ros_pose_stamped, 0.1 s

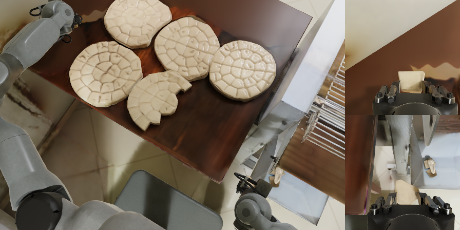R 375 -215 26, 37 0 -93, 1 -100 0, 42. L 582 704 78, 35 42 -84, 77 -64 0, 45. Camera 133 -38 1217, 27 16 -95, 51 -86 0
right_pose: {position: {x: 0.3745, y: -0.2154, z: 0.0256}, orientation: {x: -0.982, y: -0.007, z: -0.190, w: 0.001}}
right_gripper: {position: 0.0421}
left_pose: {position: {x: 0.5821, y: 0.7038, z: 0.0775}, orientation: {x: -0.869, y: -0.405, z: -0.257, w: 0.120}}
left_gripper: {position: 0.0447}

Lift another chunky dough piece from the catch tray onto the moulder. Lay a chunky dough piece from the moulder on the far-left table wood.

right_pose: {position: {x: 0.3781, y: -0.1835, z: 0.0420}, orientation: {x: -0.981, y: -0.046, z: -0.191, w: 0.005}}
right_gripper: {position: 0.0400}
left_pose: {position: {x: 0.5821, y: 0.7036, z: 0.0774}, orientation: {x: -0.869, y: -0.405, z: -0.257, w: 0.120}}
left_gripper: {position: 0.0437}
